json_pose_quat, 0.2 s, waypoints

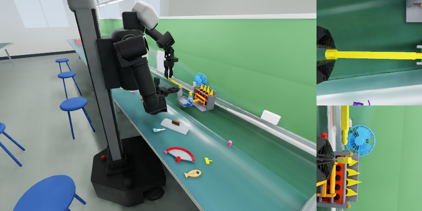R 381 86 144, 99 14 0, 14 -99 3, 3. L 366 298 166, 1 -4 -100, -99 -14 0, 18. Camera -78 -940 647, 23 83 -51, 96 -27 0
{"right": {"position": [0.381, 0.086, 0.144], "rotation": [0.038, -0.705, -0.061, -0.706], "gripper": 0.003}, "left": {"position": [0.366, 0.298, 0.166], "rotation": [0.012, 0.756, -0.654, 0.014], "gripper": 0.018}}

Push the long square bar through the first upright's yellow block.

{"right": {"position": [0.381, 0.086, 0.143], "rotation": [0.038, -0.704, -0.060, -0.706], "gripper": 0.000}, "left": {"position": [0.370, 0.285, 0.167], "rotation": [0.010, 0.755, -0.656, 0.008], "gripper": 0.003}}
